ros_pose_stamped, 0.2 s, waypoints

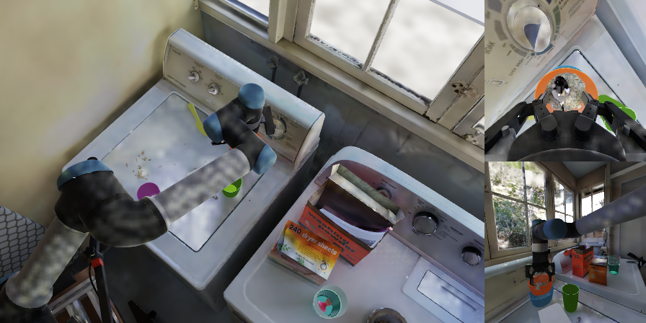R 826 19 100, -2 7 -100, -67 -74 -4, 72. Camera 319 -397 1227, 35 30 -89, 64 -77 0
pose: {position: {x: 0.8255, y: 0.0190, z: 0.1000}, orientation: {x: -0.933, y: 0.357, z: 0.022, w: 0.030}}
gripper: {position: 0.0717}

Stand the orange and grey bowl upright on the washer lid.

pose: {position: {x: 0.8275, y: 0.0194, z: 0.1159}, orientation: {x: -0.933, y: 0.357, z: 0.015, w: 0.032}}
gripper: {position: 0.0845}
